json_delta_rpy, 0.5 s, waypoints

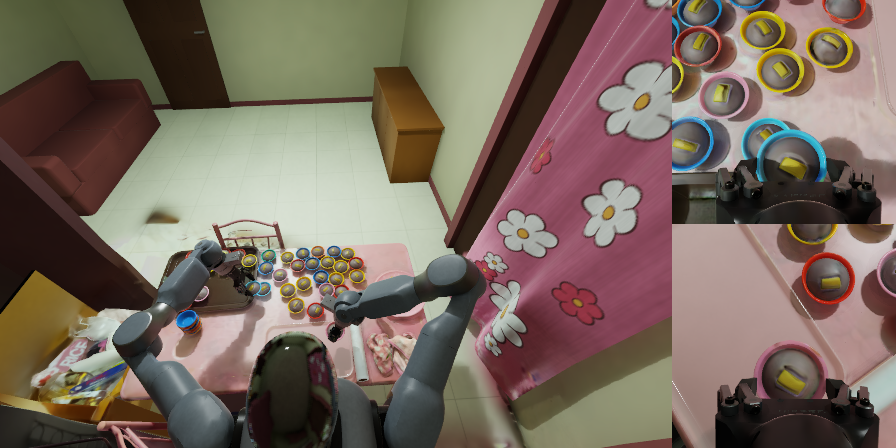R 360 -70 79, 11 15 -98, 84 -54 1, 71. L 574 292 87, 1 -35 -94, -100 -1 0, 74. Camera -81 -64 1206, 67 -2 -74, -5 -100 -2

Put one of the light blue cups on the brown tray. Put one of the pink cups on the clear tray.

{"right": {"position": {"x": -33.4, "y": 14.9, "z": -53.7}, "rotation": {"roll": -0.3, "pitch": 0.6, "yaw": -0.5}, "grip": 0.68}, "left": {"position": {"x": 10.2, "y": 134.3, "z": -10.5}, "rotation": {"roll": 0.2, "pitch": 0.3, "yaw": 10.2}, "grip": 0.69}}
